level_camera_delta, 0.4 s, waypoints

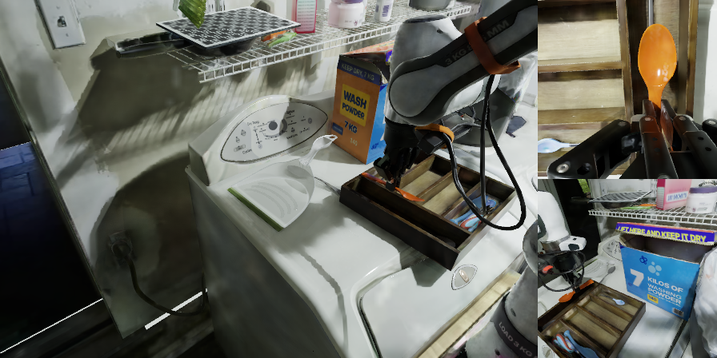R 275 466 631, 5 100 2, -80 5 -59, 12. Camera 557, 0 58 81, 100 0 0

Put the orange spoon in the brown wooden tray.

R497500494498491506488
